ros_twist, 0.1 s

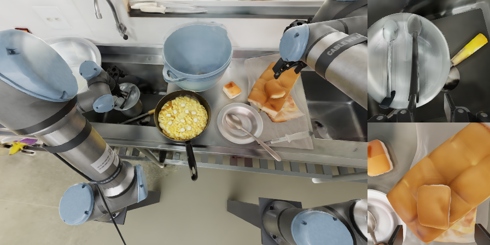R 551 -339 206, 1 0 -100, 35 -94 0, 88. L 526 445 -3, 23 5 -97, -21 -97 -10, 38. Camera 66 -3 763, 39 10 -91, 11 -99 -6

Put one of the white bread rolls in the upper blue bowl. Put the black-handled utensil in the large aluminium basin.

right_twist: {linear: {x: -0.002, y: 0.001, z: -0.024}, angular: {x: 0.00, y: 0.00, z: 0.00}}
right_gripper: {position: 0.088}
left_twist: {linear: {x: 0.033, y: 0.022, z: -0.048}, angular: {x: 0.00, y: 0.00, z: 0.00}}
left_gripper: {position: 0.038}
